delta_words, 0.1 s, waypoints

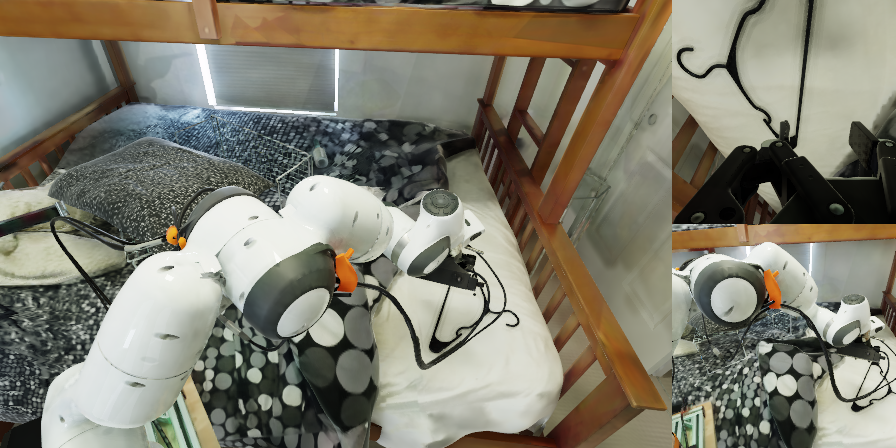R 304 721 658, 30 90 32, -89 14 44, 54. Camera 906, 0 65 76, 100 0 0

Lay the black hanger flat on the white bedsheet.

R right 2 up 1 away 1 tipaway 0 close 1
